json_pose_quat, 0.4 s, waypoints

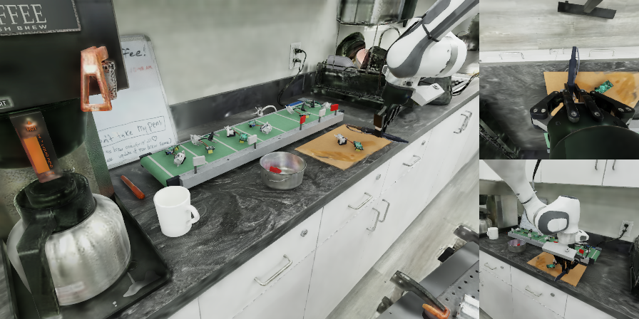R 533 -210 45, 13 0 -99, -14 99 -2, 20. Camera 46 625 425, 75 -45 -49, -52 -86 -1
{"arm": {"position": [0.533, -0.210, 0.045], "rotation": [0.067, -0.072, 0.995, -0.005], "gripper": 0.020}}

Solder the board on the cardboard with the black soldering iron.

{"arm": {"position": [0.545, -0.210, 0.024], "rotation": [0.083, -0.082, 0.993, 0.006], "gripper": 0.000}}
